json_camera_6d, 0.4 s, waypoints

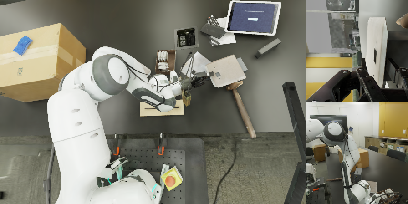R 301 -136 871, 95 -32 -5, 16 30 94, 38. Camera 954, -20 -28 -94
{"arm": {"position": [0.301, -0.136, 0.871], "rotation": [0.284, 0.899, -0.333, 0.156, 0.300, 0.941], "gripper": 0.038}}

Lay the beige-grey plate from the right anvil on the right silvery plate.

{"arm": {"position": [0.307, -0.137, 0.878], "rotation": [0.277, 0.902, -0.331, 0.174, 0.292, 0.941], "gripper": 0.000}}
